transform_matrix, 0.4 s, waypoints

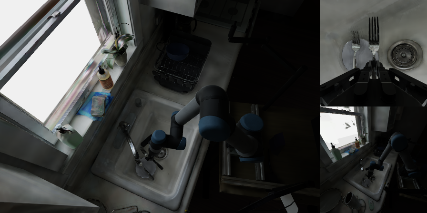R 550 150 -90, 17 19 -97, -61 -75 -26, 10. Camera 450 453 1249, 5 -45 -89, -100 -6 -2
matrix: 0.769 -0.615 0.174 0.550 -0.639 -0.745 0.190 0.150 0.013 -0.258 -0.966 -0.090; gripper: 0.010

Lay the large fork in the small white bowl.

matrix: 0.707 -0.680 0.194 0.569 -0.707 -0.679 0.199 0.185 -0.004 -0.278 -0.961 -0.122; gripper: 0.000
